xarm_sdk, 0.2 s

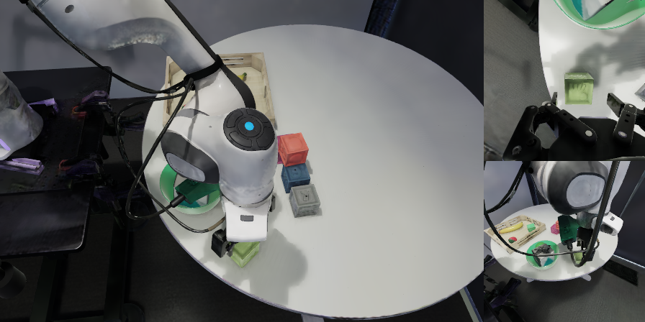R 544 -339 69, -1 1 -100, 78 63 -1, 88. Camera 503 -663 783, 6 59 -80, 100 -10 1
arm.set_servo_cartesian([543.5, -338.7, 68.6, -179.6, -0.8, 129.0])
arm.set_gripper_position(849)

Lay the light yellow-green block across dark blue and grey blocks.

arm.set_servo_cartesian([540.7, -341.9, 67.6, -180.1, 0.2, 129.5])
arm.set_gripper_position(850)
